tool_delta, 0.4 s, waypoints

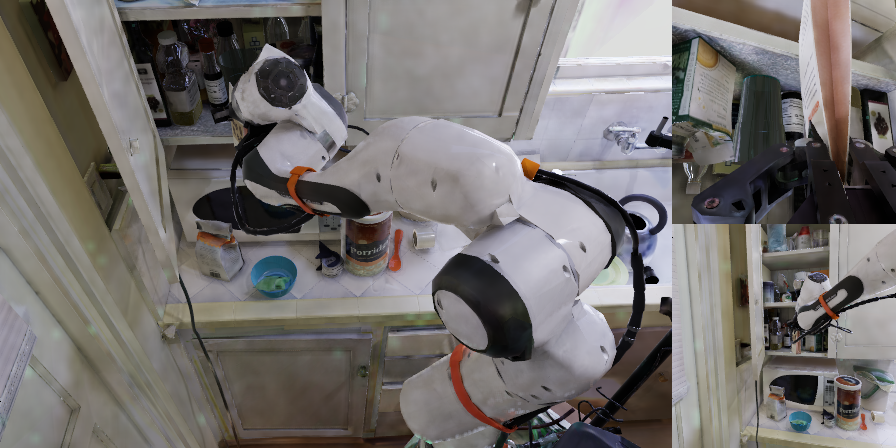R -190 579 843, -34 62 71, -90 1 -44, 12. Camera 1077, 0 73 68, 100 0 0

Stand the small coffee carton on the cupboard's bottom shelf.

R476503535502499503499
